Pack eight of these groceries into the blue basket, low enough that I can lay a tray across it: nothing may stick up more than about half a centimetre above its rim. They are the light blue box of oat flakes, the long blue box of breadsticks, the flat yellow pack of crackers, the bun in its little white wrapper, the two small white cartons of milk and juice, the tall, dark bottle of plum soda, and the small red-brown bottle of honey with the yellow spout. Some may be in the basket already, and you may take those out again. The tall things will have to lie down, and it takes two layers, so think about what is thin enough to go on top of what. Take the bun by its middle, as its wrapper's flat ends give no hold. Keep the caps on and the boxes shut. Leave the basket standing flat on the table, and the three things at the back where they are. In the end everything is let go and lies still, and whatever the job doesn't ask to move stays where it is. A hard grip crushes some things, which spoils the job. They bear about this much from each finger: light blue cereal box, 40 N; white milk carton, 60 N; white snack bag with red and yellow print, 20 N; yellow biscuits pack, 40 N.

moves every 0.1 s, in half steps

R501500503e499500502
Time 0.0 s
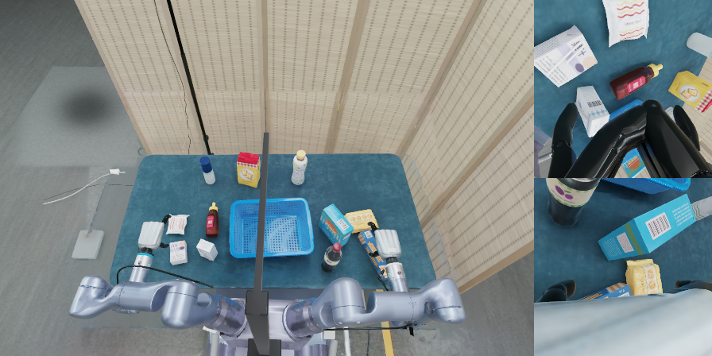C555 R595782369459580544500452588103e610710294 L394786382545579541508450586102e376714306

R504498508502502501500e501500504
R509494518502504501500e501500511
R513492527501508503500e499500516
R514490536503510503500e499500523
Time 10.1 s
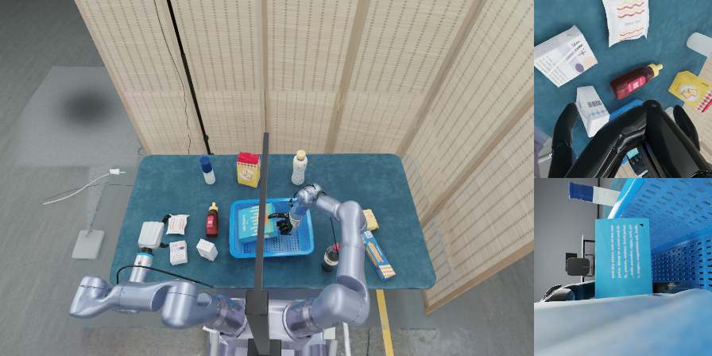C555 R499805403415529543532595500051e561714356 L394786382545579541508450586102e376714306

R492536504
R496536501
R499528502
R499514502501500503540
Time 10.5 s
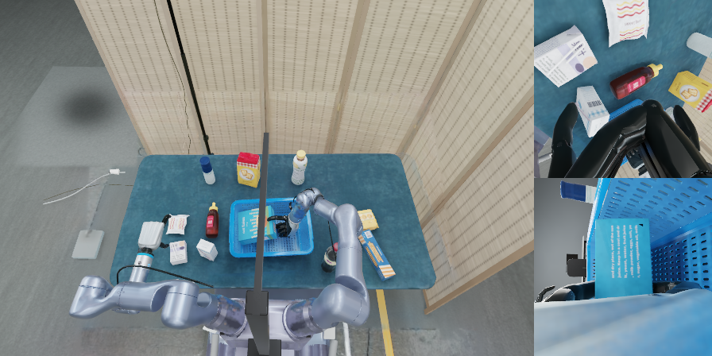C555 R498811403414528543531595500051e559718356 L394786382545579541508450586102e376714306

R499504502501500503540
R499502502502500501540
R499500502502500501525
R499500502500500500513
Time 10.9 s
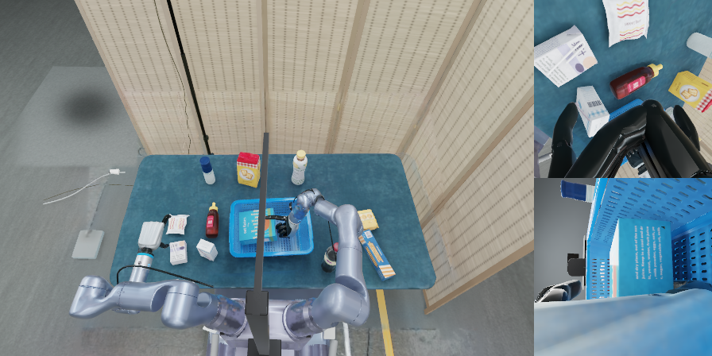C555 R498812403414528543531595501094e559719356 L394786382545579541508450586102e376714306

R499500502500502500505
hold
hold
hold
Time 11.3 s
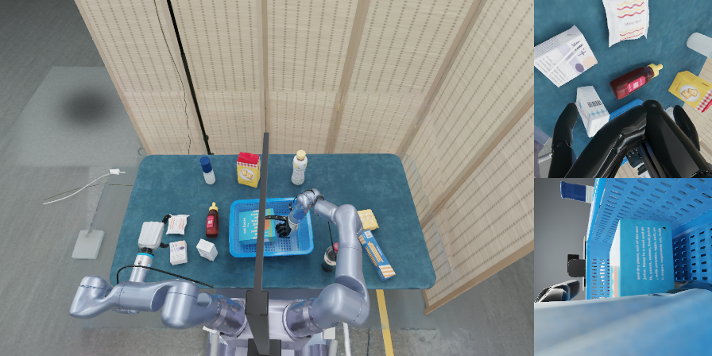C555 R498812403414528544531595500095e559719356 L394786382545579541508450586102e376714306

R503506503500500494500
R503512503502500488500
R501514496501498484500
R498510493499498483500
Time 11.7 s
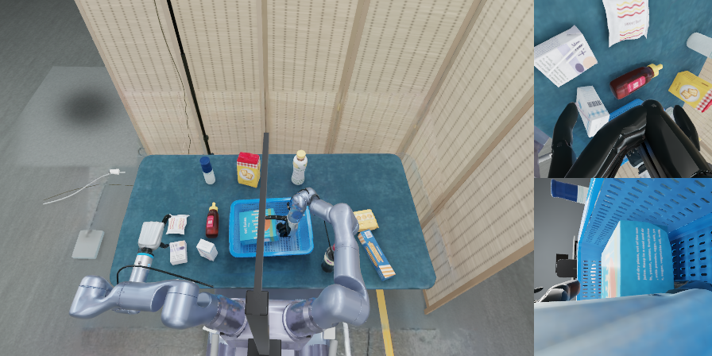C555 R499813404417535544539592501096e555718357 L394786382545579541508450586102e376714306

R497508495500500481500
R499510496500498481500
R499508496500498481500
R499508497500500481500
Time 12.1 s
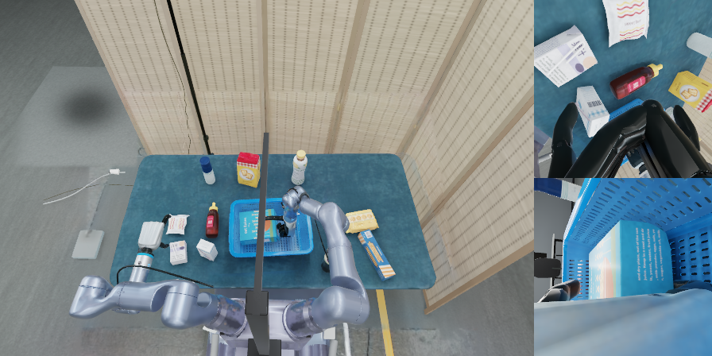C555 R499815404423546544551586501096e547716357 L394786382545579541508450586102e376714306

R499508496501498482500
R499508496501498484500
R501506496499498483500
R501506496500500481500
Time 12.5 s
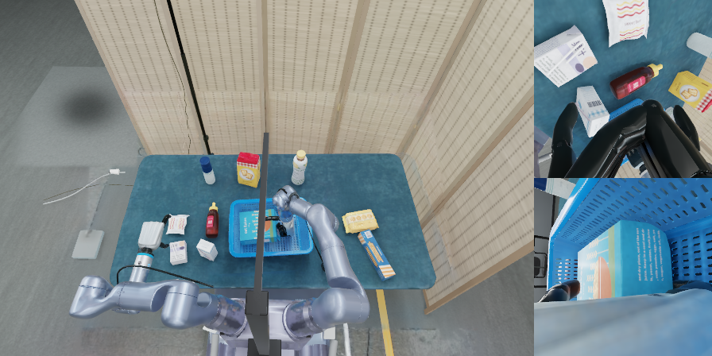C555 R500816404429554545562579502096e538717357 L394786382545579541508450586102e376714306

R501508496500500481500
R502508494500500481500
R504506495500498481500
R506506495499498483500
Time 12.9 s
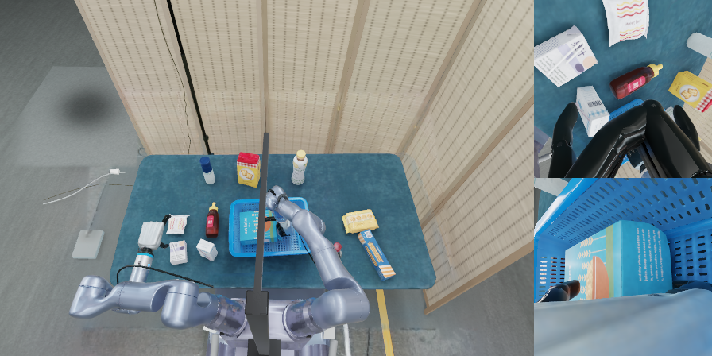C555 R500817404436563545571570503096e529719355 L394786382545579541508450586102e376714306

R526498496499500489500
R545492497
R528486504
R494484505
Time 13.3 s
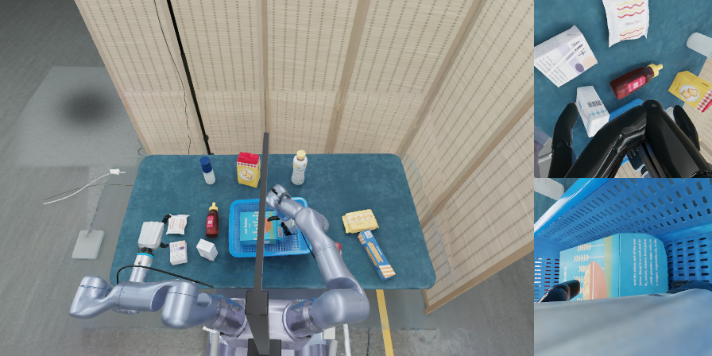C555 R505815404438565545573568503096e530717355 L394786382545579541508450586102e376714306

R464494495
R450504493
R464496489
R485484489e499484502
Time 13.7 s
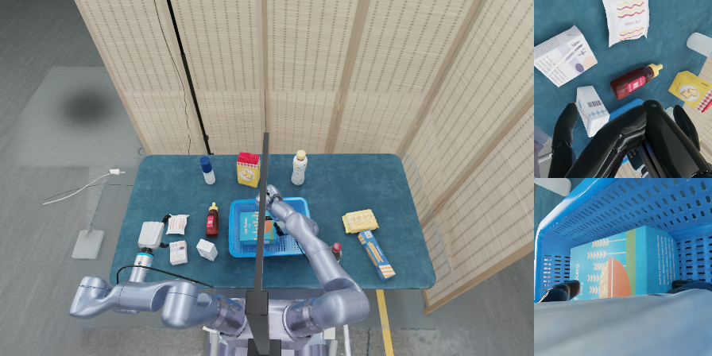C555 R498814403438565544573568503096e524719353 L394786382545579541508450586102e376714306

R503448499
R506420500
R510400503
R506396500
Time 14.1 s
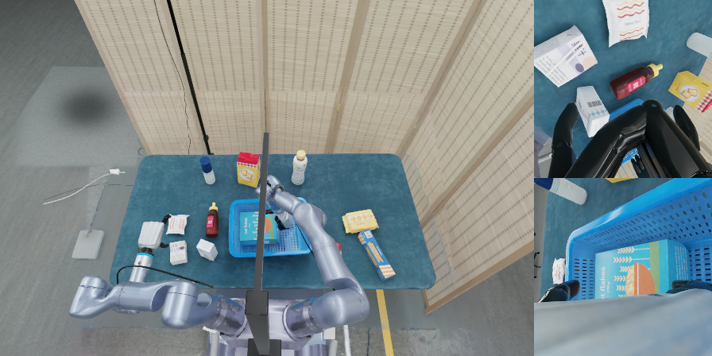C555 R499797403438565544573568503096e529706356 L394786382545579541508450586102e376714306

R503404499
R503414499
R501454496
R499486497
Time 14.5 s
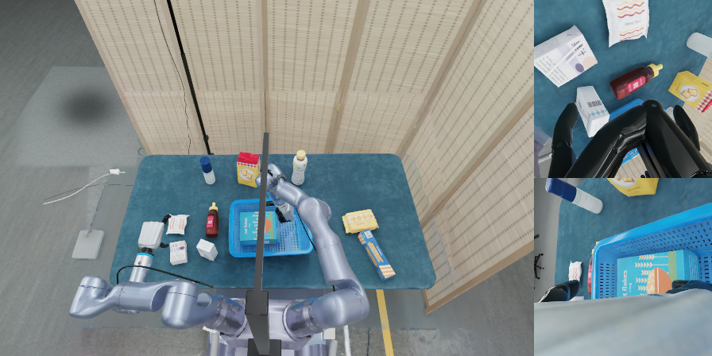C555 R499783404438565545573568503096e531697355 L394786382545579541508450586102e376714306

R500502494
R499502496
R501502496
hold
hold
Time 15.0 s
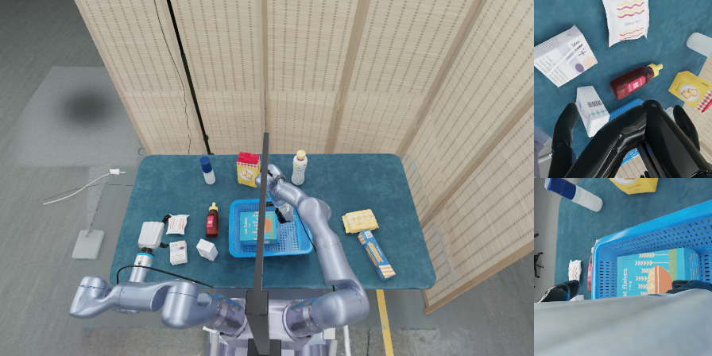C555 R499783403438565544573568503096e532697355 L394786382545579541508450586102e376714306

hold
hold
R507524498500490508500
R512546495498482514500
R521560498499476516500
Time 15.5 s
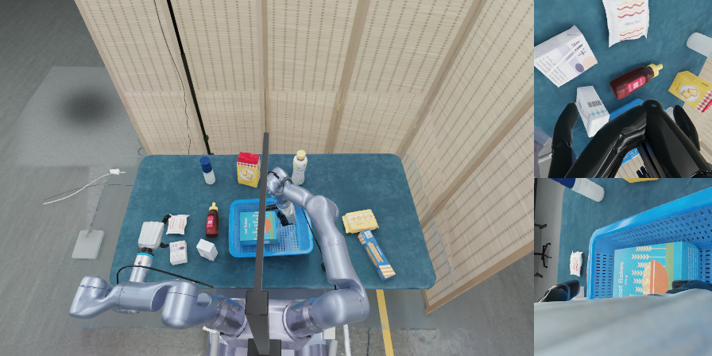C555 R500790402430561537568573508096e538698357 L394786382545579541508450586102e376714306

R519564500499474518500
R514540502498484512500
R510542501500488508500
R505560497498484512500
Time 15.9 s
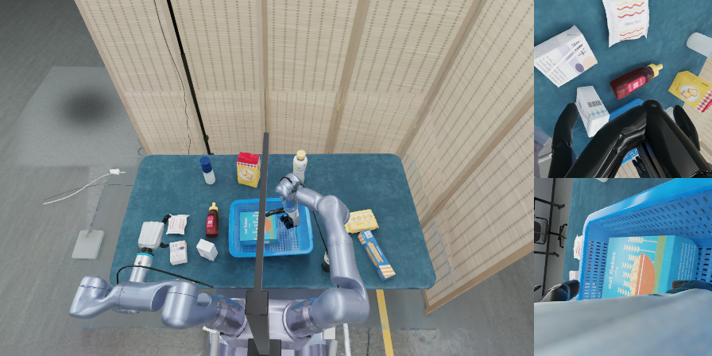C555 R503800402421555526560579516096e546704358 L394786382545579541508450586102e376714306

R506574495498490508500
R500572500
R488552498
R487534500
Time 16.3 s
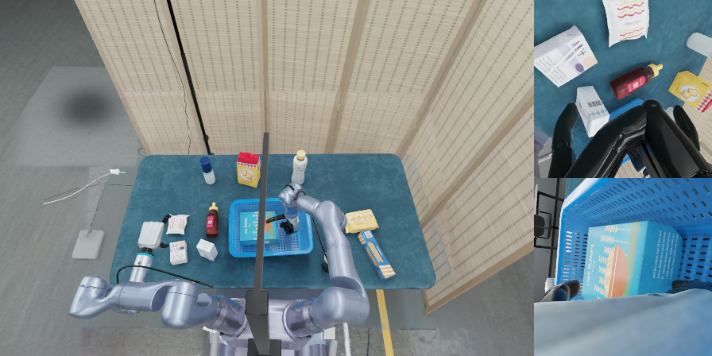C555 R502812401419553524557580516096e545714358 L394786382545579541508450586102e376714306

R480516502
R475506499
R475500501
R473500500
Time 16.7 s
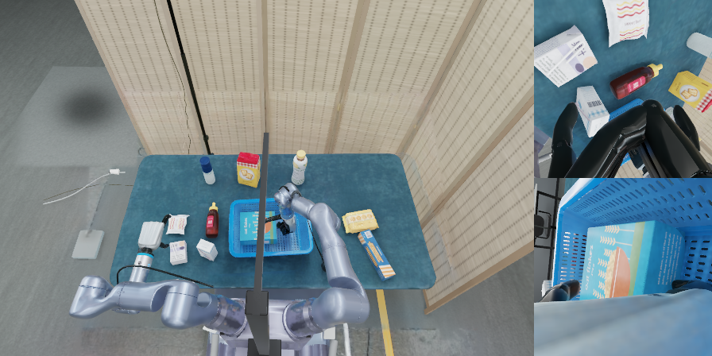C555 R499814402419553524558580517096e541716357 L394786382545579541508450586102e376714306

R484500499
R490500497
R509496497
R524490497
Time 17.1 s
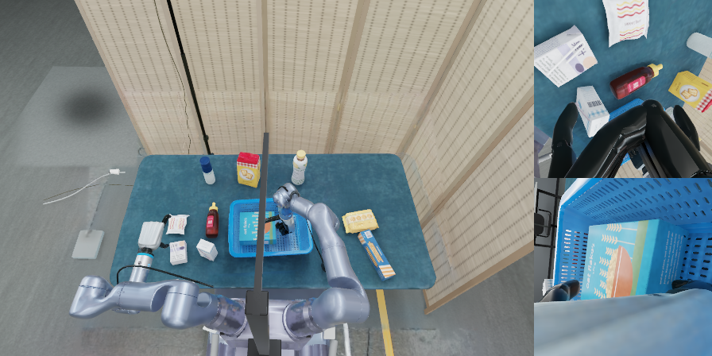C555 R498813401419553523557580517096e541715357 L394786382545579541508450586102e376714306

R524470503
R515452505
R507432504
R503418503
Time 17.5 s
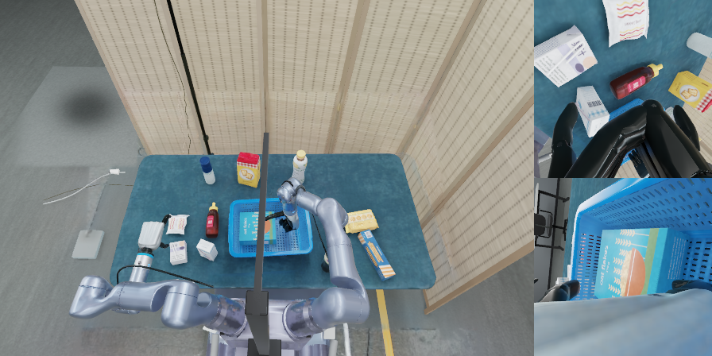C555 R501803401419553523558580517096e546707358 L394786382545579541508450586102e376714306

R501410503
R502410501
R501420503
R501430503
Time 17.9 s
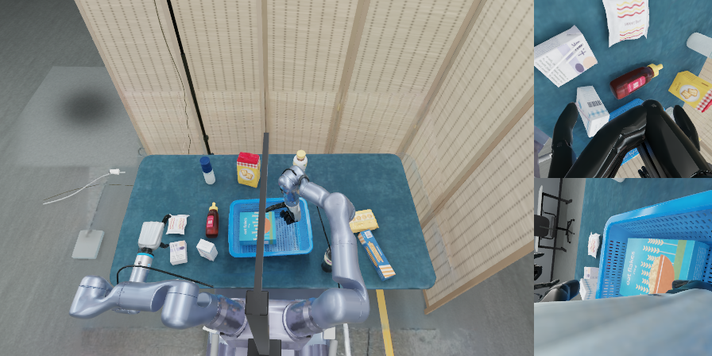C555 R502786402419553524558580517096e549697357 L394786382545579541508450586102e376714306

R500464500
R500488500
hold
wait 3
R520506508511498493500
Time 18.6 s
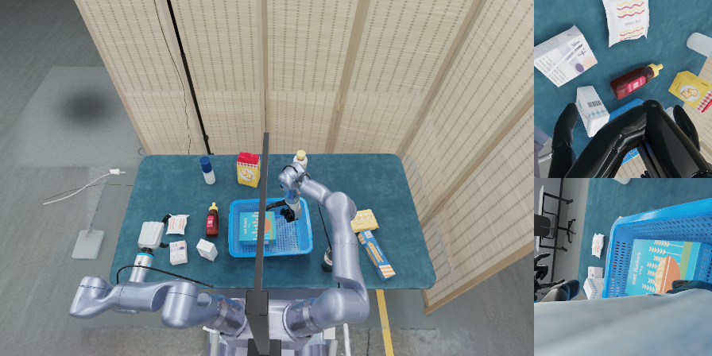C555 R502783402419554524558579518096e549694356 L394786382545579541508450586102e376714306

R540512514519498485500
R559514527527498481500
R566512531529496482500
R547508523521496488500
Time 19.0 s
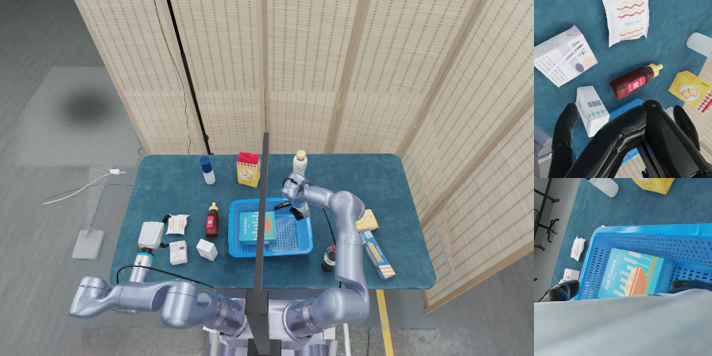C555 R513785406425558533566568531096e553690355 L394786382545579541508450586102e376714306

R547504523521496488500
R556502528526496485500
R551500524521498488500
R550498522522496490500
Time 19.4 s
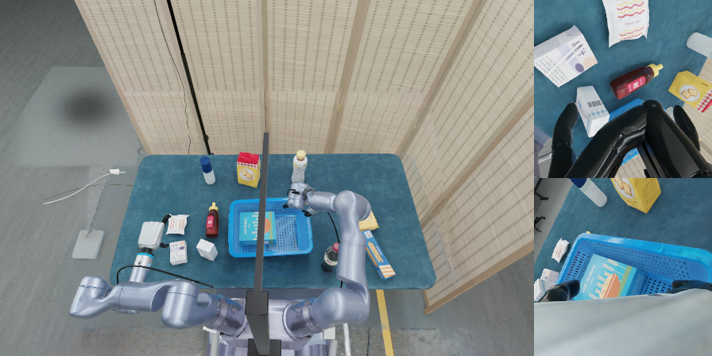C555 R523786410430558541571556542096e556687354 L394786382545579541508450586102e376714306

R560496523526496489500
R559498520521496488500
R556496515520496489496
R564496511524496491500
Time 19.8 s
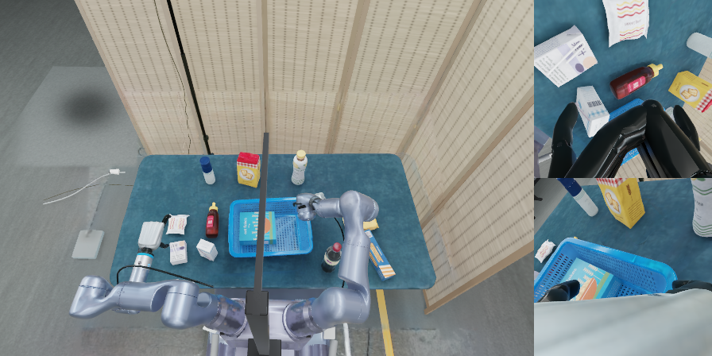C555 R535785414433556549574543551096e561686352 L394786382545579541508450586102e376714306

R569498509523496488500
R566496504524494491500
R570496497523494493500
R578500493522496490500
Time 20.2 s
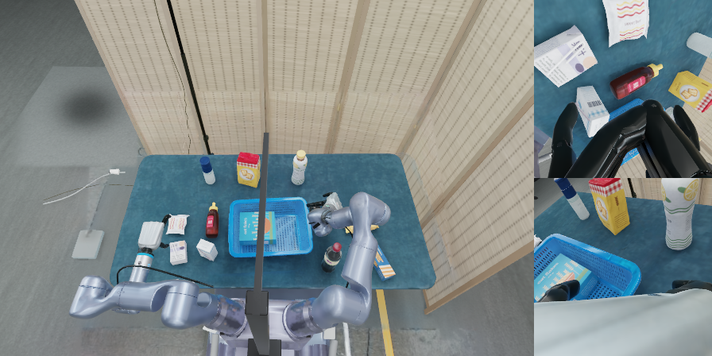C555 R549784414435550557575530559096e568688350 L394786382545579541508450586102e376714306

R545498495514498494500
R542502486513496498500
R553504479517494499500
R577508469518496495500
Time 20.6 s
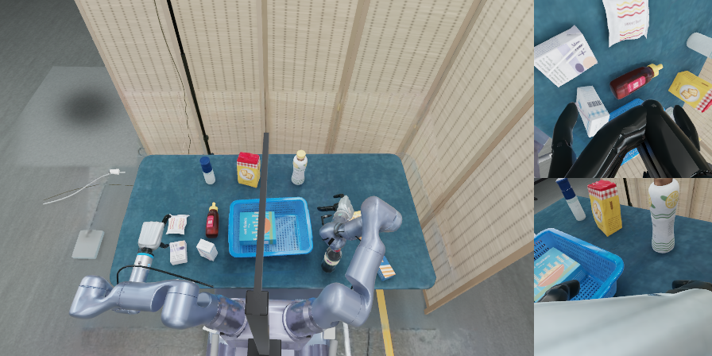C555 R560784411434544561574521564096e577692347 L394786382545579541508450586102e376714306

R545502483513496498500
R539508474511496499500
R544510466515494500500
R561518452515494498500
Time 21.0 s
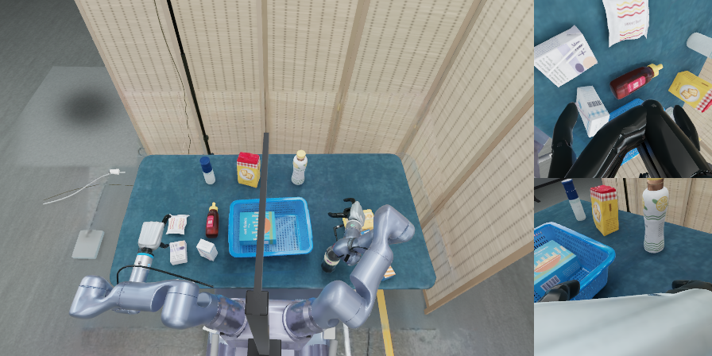C555 R568785406433539563572515568096e585698343 L394786382545579541508450586102e376714306

R534510471510496501500
R532512466508496502500
R536510457513492504500
R551520443512494502500
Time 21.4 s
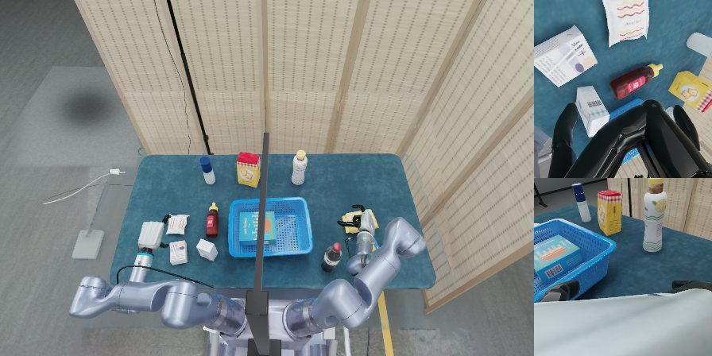C555 R578788397430531564569509572096e595705335 L394786382545579541508450586102e376714306

R528514463508494500500
R521516460508494502495
R522518448510492507495
R533526433510492507500
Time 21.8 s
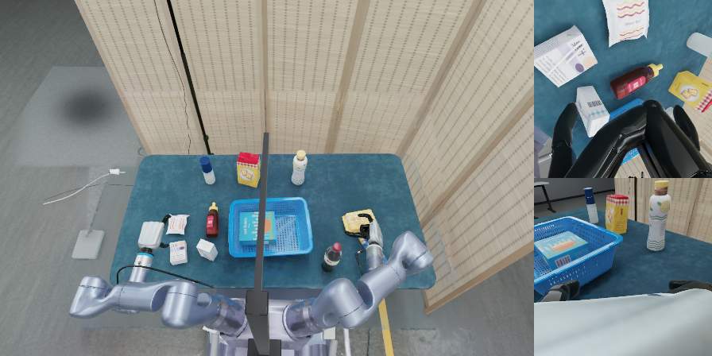C555 R583790389427526563566506575093e600711328 L394786382545579541508450586102e376714306

R519516458507492504500
R510520455507492504500
R505522443510488509500
R510532426509488511500
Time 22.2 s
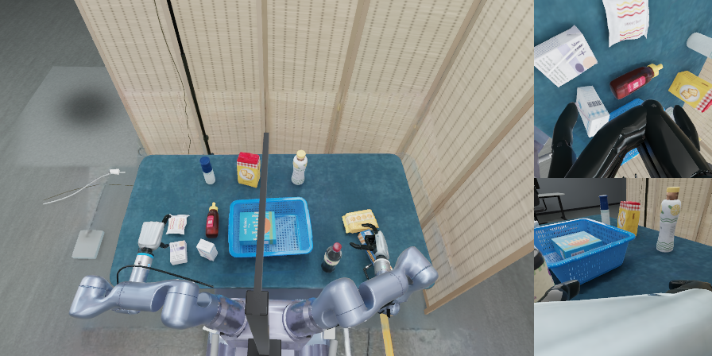C555 R587794377421516559560503580093e603720318 L394786382545579541508450586102e376714306

R504518453506492506500
R489520455506490508500
R479522445511484512500
R476534430509484513500
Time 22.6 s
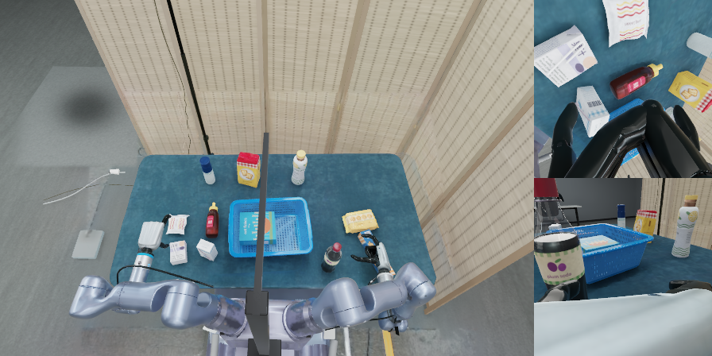C555 R586799366415507553553501585093e603730310 L394786382545579541508450586102e376714306

R482520457506490508500
R468516467505488510500
R456514467509486513500
R451520462506486514500
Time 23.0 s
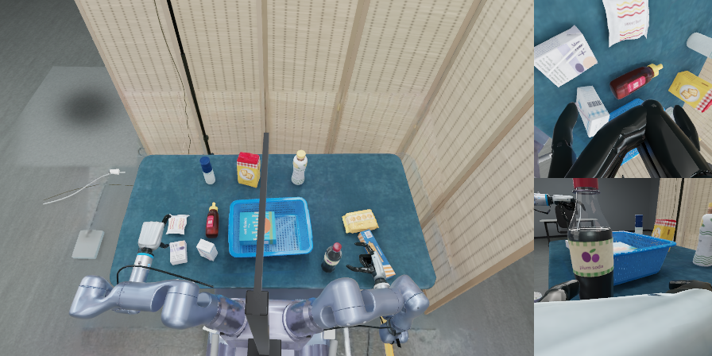C555 R579802359411497545545501589093e601739304 L394786382545579541508450586102e376714306

R463512472505488512500
R468510482504490508500
R470506489503492505500
R471504491502494507500
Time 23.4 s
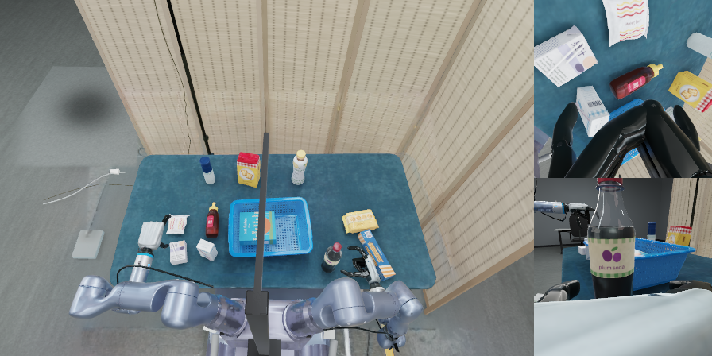C555 R574804356409492540540501592093e598744302 L394786382545579541508450586102e376714306

R479504494503496505500
R481504492501496504500
R483504493
R485504493501496504500
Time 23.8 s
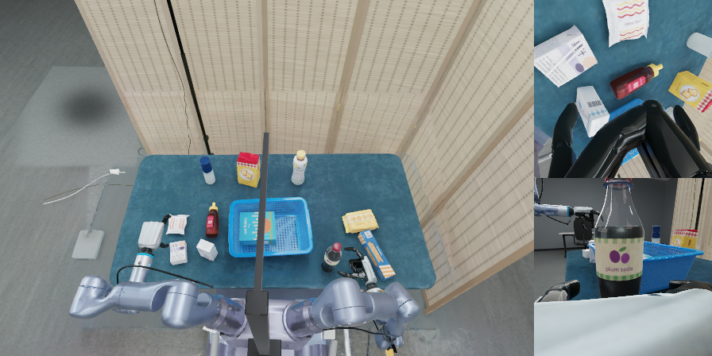C555 R570804355408489537538500593093e597746302 L394786382545579541508450586102e376714306

R485504493501496504500
R485504493
R490502497
R494500498
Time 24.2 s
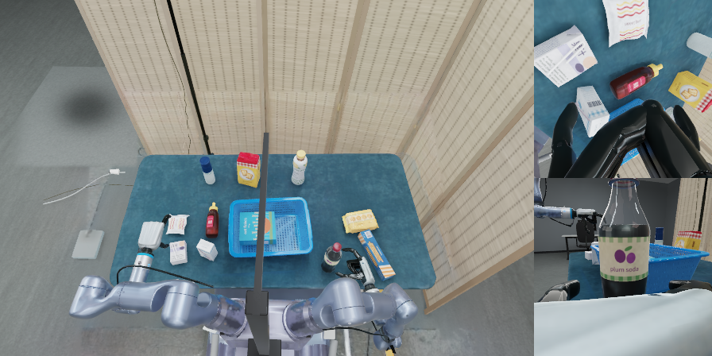C555 R568804354408487536537501593093e596747301 L394786382545579541508450586102e376714306

hold
hold
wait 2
R489510503
R479520508
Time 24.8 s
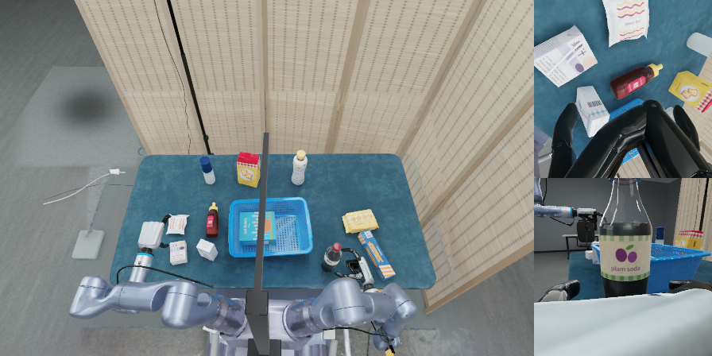C555 R567806355407488536536501593093e595748302 L394786382545579541508450586102e376714306

R473526513
R474526515
R475526513
R473526513
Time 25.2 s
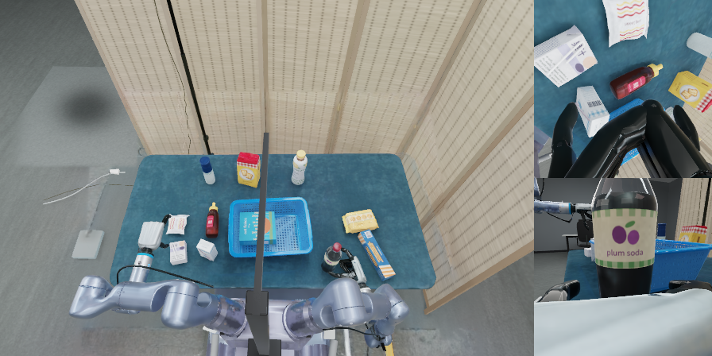C555 R562810357407487536536501593093e591752302 L394786382545579541508450586102e376714306

R485516508502500501460
R495506503502500501460
R500502500499500502460
R500502500497500501460
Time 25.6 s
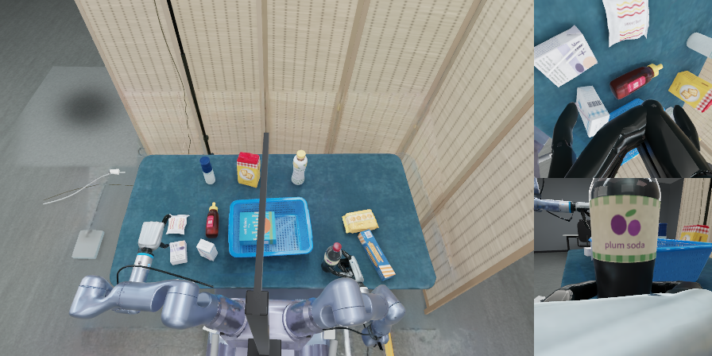C555 R560812358407487535535500594054e589754302 L394786382545579541508450586102e376714306

R500502500498500499460
R500502500500500500460
hold
R500484500
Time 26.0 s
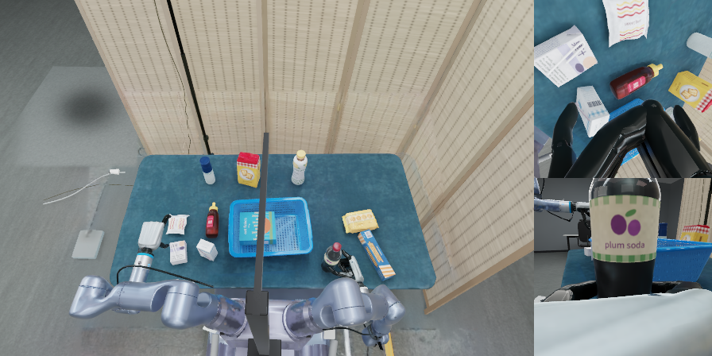C555 R560812358407487535535500594054e589754302 L394786382545579541508450586102e376714306

R500466500
R501452503
R503444505
R501462503
